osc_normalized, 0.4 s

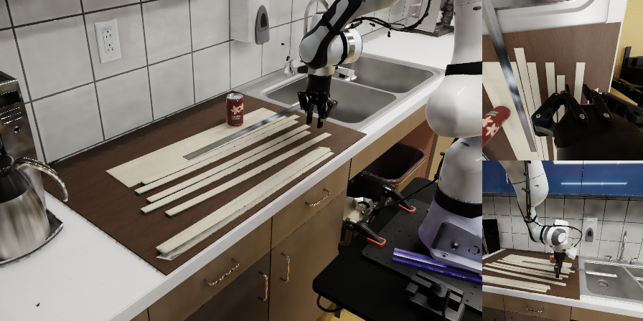R 515 -226 248, 1 2 -100, -100 8 -1, 38. Camera -171 959 881, 56 -67 -50, -77 -64 0

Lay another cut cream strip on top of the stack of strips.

[0.144, -0.112, -0.029, -0.002, -0.001, -0.005, 0.11]
